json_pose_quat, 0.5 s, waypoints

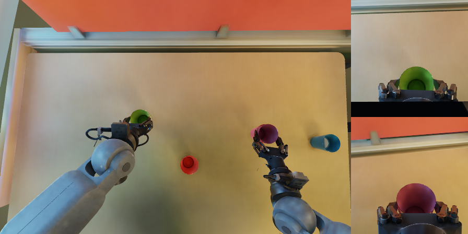R 603 -290 124, 76 -10 -64, -13 -99 0, 75. L 660 211 134, 48 0 -88, 0 -100 -1, 75. Camera 588 62 808, 11 1 -99, 1 -100 -1
{"right": {"position": [0.603, -0.290, 0.124], "rotation": [0.030, 0.905, -0.060, 0.421], "gripper": 0.075}, "left": {"position": [0.660, 0.211, 0.134], "rotation": [0.003, -0.969, 0.003, -0.248], "gripper": 0.075}}

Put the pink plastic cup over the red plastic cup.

{"right": {"gripper": 0.035}, "left": {"position": [0.630, 0.227, 0.134], "rotation": [0.008, -0.969, -0.004, -0.249], "gripper": 0.035}}
